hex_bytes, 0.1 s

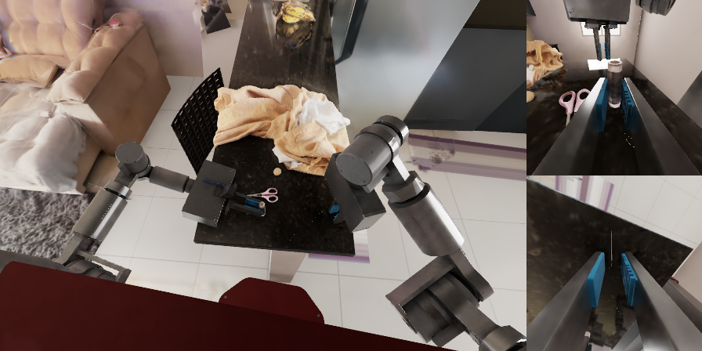R 178 577 240, 0 100 0, 25 0 -97, 19. L -15 569 253, 95 21 -24, -25 0 -97, 14. Base. Head 10 59. Camera 600, 0 85 52, 100 0 0

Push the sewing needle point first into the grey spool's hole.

800800800800800800C127FD800804800800800E18800800800800800
